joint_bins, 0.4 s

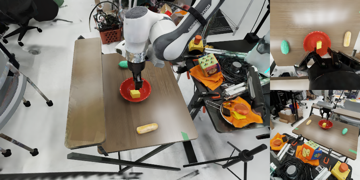R joints 7 40 -1 -101 2 141 2, 655 79 111, -1 2 -100, -6 100 2, 53. Camera 707 560 711, -6 -59 -80, -100 10 0

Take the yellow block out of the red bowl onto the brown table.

128 128 128 128 128 128 128 152
